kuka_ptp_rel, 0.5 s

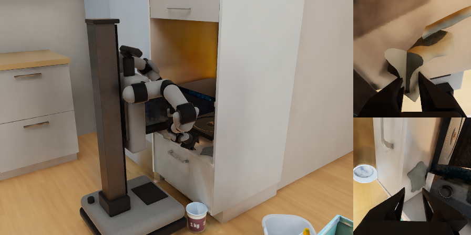R joints -5 86 -69 -148 -45 48 1, 300 -170 73, 73 15 -67, 65 15 74, 41. L joints -76 21 -116 -72 125 31 17, 364 156 14, 0 1 -100, -31 -95 -1, 28. Camera -739 -1424 840, 55 76 -34, 81 -58 0

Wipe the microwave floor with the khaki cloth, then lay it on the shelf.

R: GRIP(42.1)
L: PTP_REL {A1 -12.29, A2 2.06, A3 -2.57, A4 -12.62, A5 -9.57, A6 -0.19, A7 -2.08}
L: GRIP(0.0)
